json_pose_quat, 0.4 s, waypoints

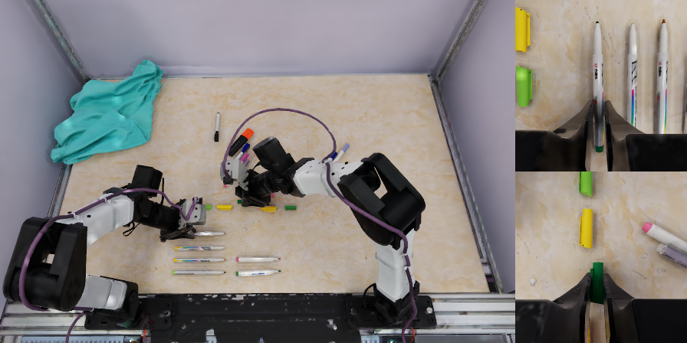R 286 38 26, 3 75 -66, 100 -3 1, 13. L 198 170 25, 0 -70 -71, -100 0 0, 9. Camera -156 -26 969, 49 2 -87, 0 -100 -3
{"right": {"position": [0.286, 0.038, 0.026], "rotation": [0.284, -0.652, -0.637, -0.298], "gripper": 0.013}, "left": {"position": [0.198, 0.170, 0.025], "rotation": [0.270, 0.654, -0.654, 0.269], "gripper": 0.009}}

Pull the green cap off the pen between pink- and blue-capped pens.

{"right": {"position": [0.277, 0.035, 0.021], "rotation": [0.296, -0.650, -0.639, -0.287], "gripper": 0.000}, "left": {"position": [0.195, 0.169, 0.021], "rotation": [0.274, 0.655, -0.653, 0.263], "gripper": 0.000}}
